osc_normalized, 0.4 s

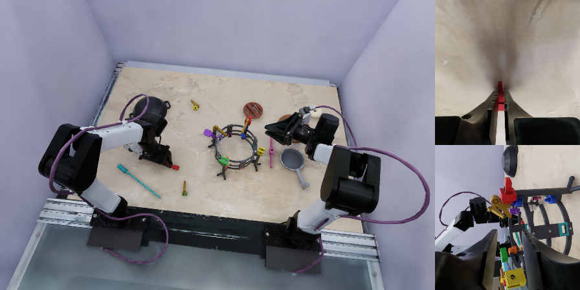R 354 -199 148, 51 83 -21, -2 -23 -97, 31. L 226 181 12, -1 -7 -100, 97 -24 1, 8. Camera -118 -37 864, 47 3 -88, 10 -99 2

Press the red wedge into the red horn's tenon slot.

[-0.090, 0.080, 0.124, -0.158, 0.256, -0.135, 0.27, -0.040, -0.114, 0.307, -0.161, 0.090, -0.025, 1.00]
